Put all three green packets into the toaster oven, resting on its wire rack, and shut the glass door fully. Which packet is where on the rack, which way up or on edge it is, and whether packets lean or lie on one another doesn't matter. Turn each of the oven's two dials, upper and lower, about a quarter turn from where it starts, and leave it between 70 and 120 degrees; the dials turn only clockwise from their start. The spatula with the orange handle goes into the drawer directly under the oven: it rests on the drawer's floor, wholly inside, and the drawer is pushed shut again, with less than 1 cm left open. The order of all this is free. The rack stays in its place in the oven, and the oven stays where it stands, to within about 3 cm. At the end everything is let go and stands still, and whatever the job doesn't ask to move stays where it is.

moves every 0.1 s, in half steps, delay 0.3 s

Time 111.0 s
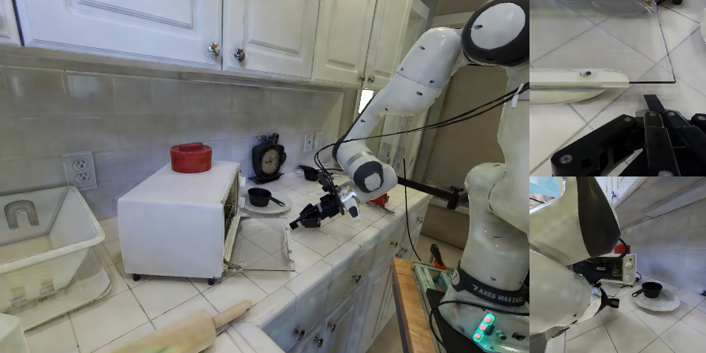C518 R528603439417556502503500600000e613465388

R441398505
R427376505502498507500
R417362505502498511500
R407364502502496511500
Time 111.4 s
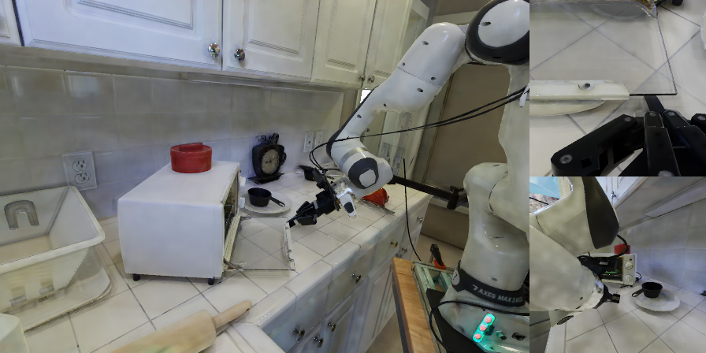C518 R526601439420561503504501600000e614465387

R403372502502496509500
R397388500501496506500
R393402499501496504500
R387420500
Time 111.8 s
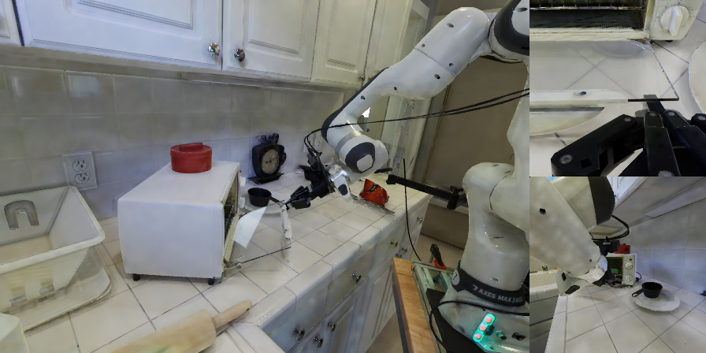C518 R517584440420559504505500600000e623462384

R383432501
R403454500
R405470502
R411484503
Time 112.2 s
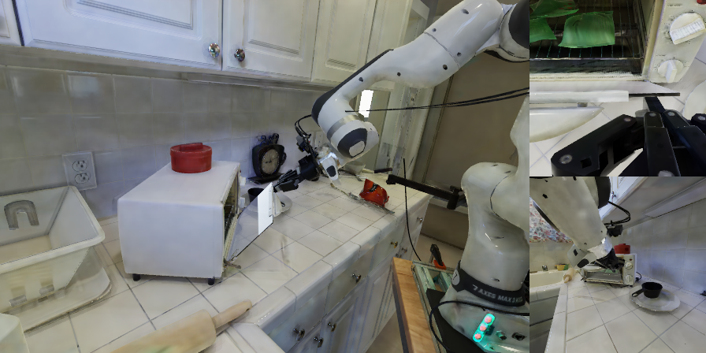C518 R506571440419558504505501600000e624462383

R413488504
R423494502
R429500504
R434504503
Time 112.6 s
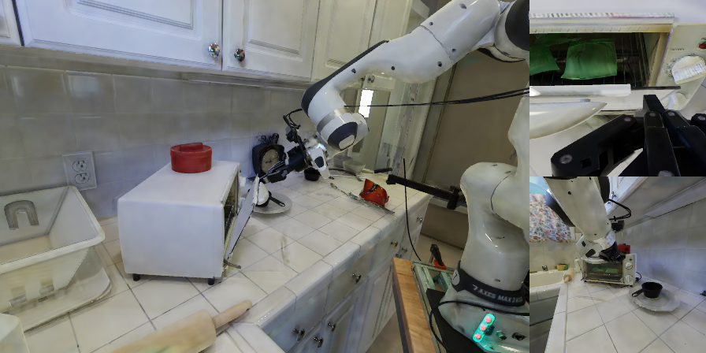C518 R498567440418557503505501600000e621462382

R438508502
R442510501
R446510502
R448512502
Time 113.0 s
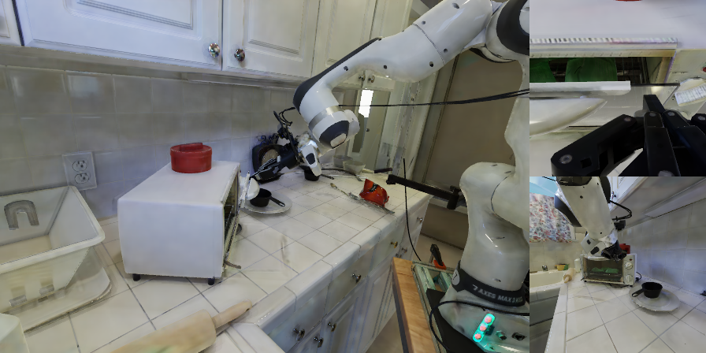C518 R492565440418557503505501600000e617463382

R451512501
R452514501
R459514500
R465514500
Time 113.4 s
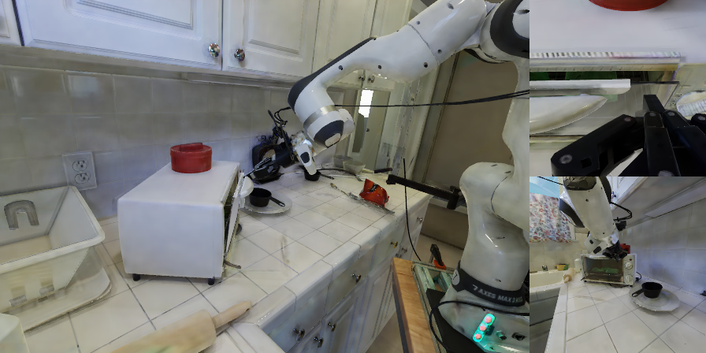C518 R488564441418557503505501600000e614464382

R469514501
R471514499
R471514499
R473514500
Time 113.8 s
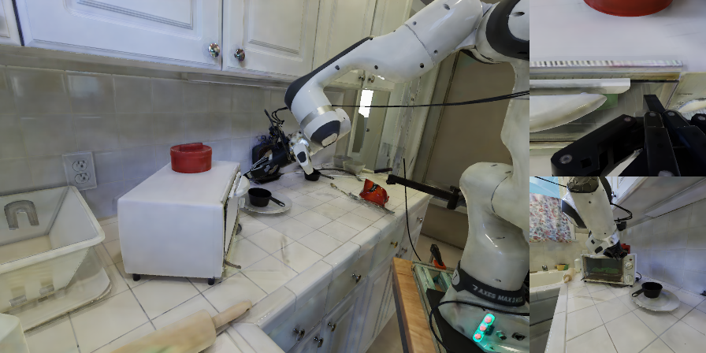C518 R487564441418557503504501600000e612464382

R475514500
R482514500
R490512500
R490506500
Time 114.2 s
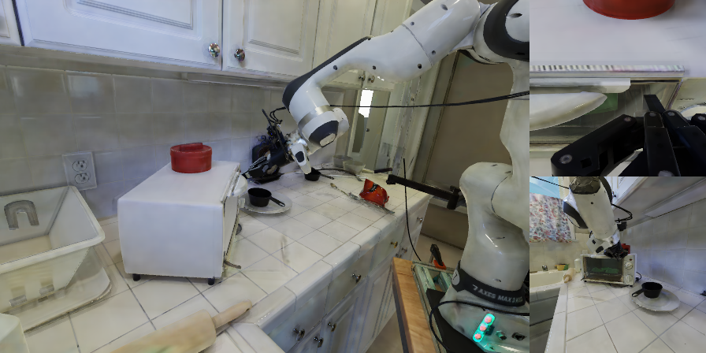C518 R484565441418557503504500600000e611465382

R488504499
R488502499
R488502497
R514504501501498504500
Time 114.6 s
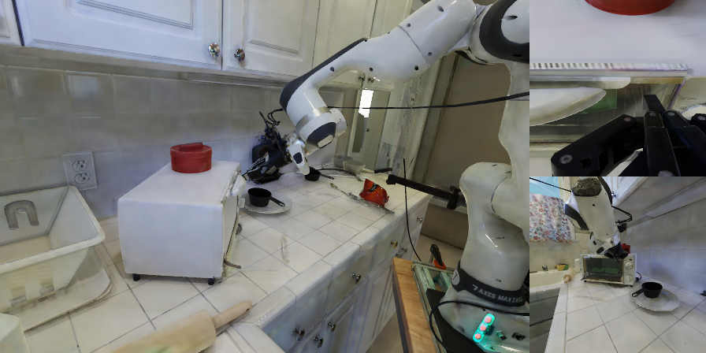C518 R484566441419558503504500600000e610465382

R538504503504496507500
R549504512515492516514
R559506520523488524508
R561502527527484531513
R560496531531484534500
R559490530532484537520
R555486528534484537515
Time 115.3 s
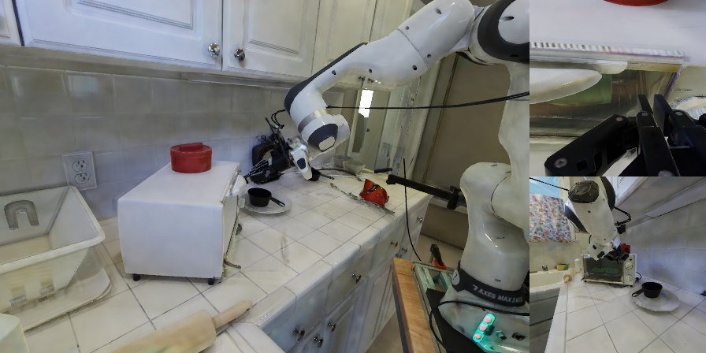C518 R487568443416554505501493600010e610465383

R554486525534484537513
R551488527534486537507
R543490518563478527500
R533494510593472516500
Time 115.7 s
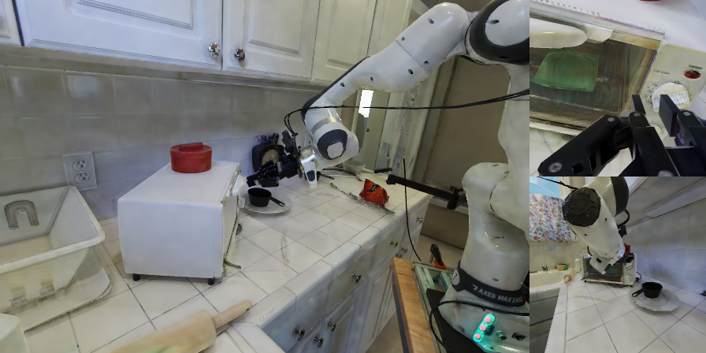C518 R492569448408540504494477597025e611465385

R522494501615468509500
R517492498626466505500
R517490498631466504500
R518492500631466504500
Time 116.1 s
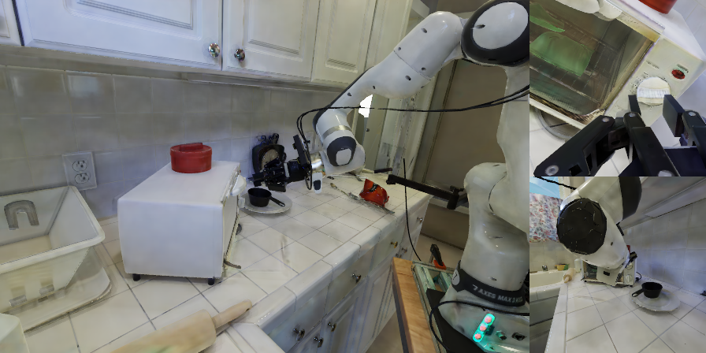C518 R496569451405530502485447583029e611466387

R519492498632466505500
R517494498633466503500
R512500503607476509500
R506506508582484518500
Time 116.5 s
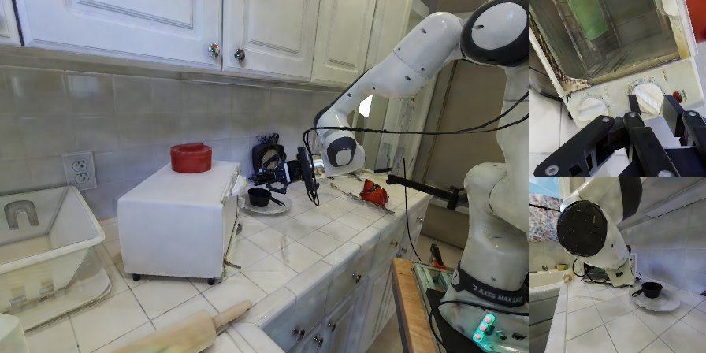C518 R496568451404529502473409530029e611466387

R503514515562490523500
R501522521556492524500
R492522523544496521500
R486516523533500516500
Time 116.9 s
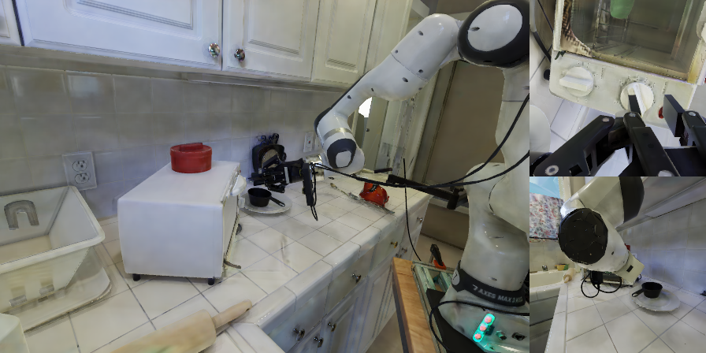C518 R495568451403525502476406478029e609467388

R480506524524502512500
R480498522520502511500
R488492518514502510500
R491492512510504509500
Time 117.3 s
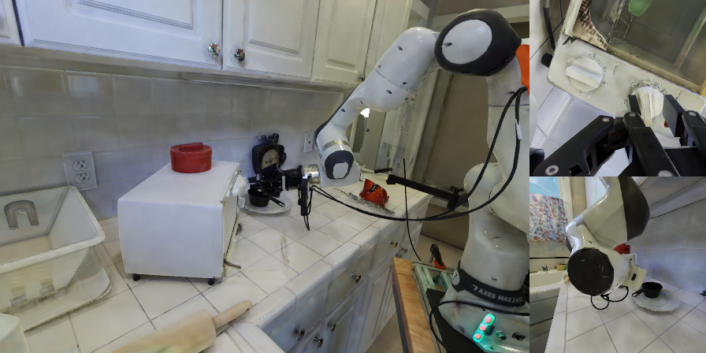C518 R492573452401517501484410460029e601470390

R493492511509504506500
R492490508509504506500
R491490510507504506500
R493490511507506506500
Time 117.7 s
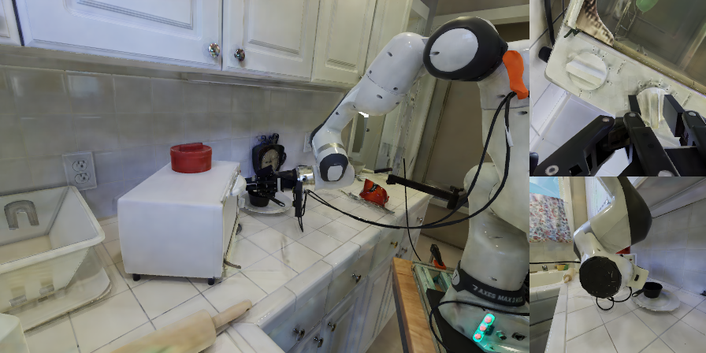C518 R489574454401515501486411456029e597472390

R500490510507506506500
R504492509507506506500
R506492508507504506488
R506492508507504506488
